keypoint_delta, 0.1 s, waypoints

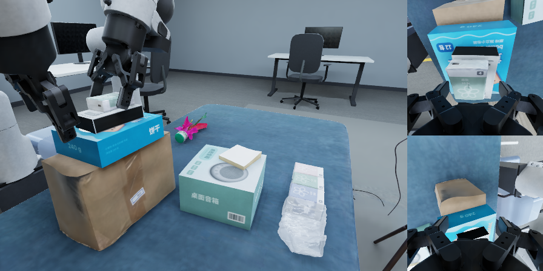R -238 128 343, -16 90 40, -78 -36 51, 85. L -186 124 441, -26 90 -35, 81 0 -59, 85. Camera 373, 0 41 91, 100 -1 0

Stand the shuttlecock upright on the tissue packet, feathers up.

R500499500500500500500500500 L499499501498499503505500497
